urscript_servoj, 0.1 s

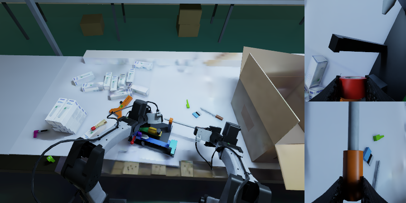R joints -19 79 39 -6 -32 -92, 360 -260 117, 73 30 -61, 68 -20 71, 20. L joints -24 99 65 -7 3 65, 437 28 136, 66 -35 -66, -74 -13 -66, 28. Camera -53 -8 872, 62 3 -78, 4 -100 -1
servoj([-0.3288, 1.3839, 0.6879, -0.1002, -0.5564, -1.6040]) # right
rq_move(201) # right
servoj([-0.4156, 1.7340, 1.1371, -0.1258, 0.0496, 1.1406]) # left
rq_move(180) # left

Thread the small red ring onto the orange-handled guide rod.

rq_move(255) # right
servoj([-0.4128, 1.7640, 1.1512, -0.1312, 0.1021, 1.1871]) # left
rq_move(255) # left
